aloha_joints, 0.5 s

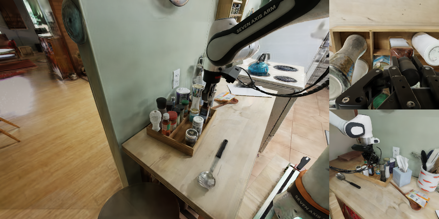R joints 1 -12 -4 -140 0 129 -26, 458 -27 175, 0 0 -100, -36 93 0, 27. Camera 105 481 533, 67 -48 -57, -58 -81 0
[0.017, -0.216, -0.077, -2.444, 0.002, 2.251, -0.449, 0.30]

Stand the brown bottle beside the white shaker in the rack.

[0.018, -0.172, -0.078, -2.455, 0.006, 2.305, -0.450, 0.00]
